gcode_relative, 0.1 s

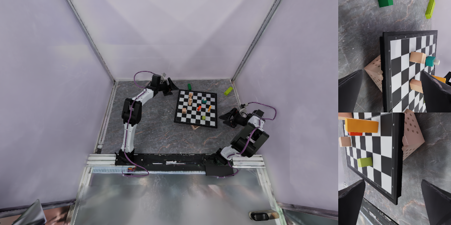R 263 -355 121, 64 58 -51, -10 -60 -80, 79. L 519 -13 130, 45 -77 -46, -12 -56 82, 79. Camera -157 4 982, 49 3 -87, 1 -100 -3

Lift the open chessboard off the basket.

T1 G91 G1 X0.6 Y2.4 Z-1.2 A0.2 B0.2 C0.6 S78.1
T2 G91 G1 X-0.3 Y-3.0 Z-0.9 A0.0 B0.0 C0.0 S78.0
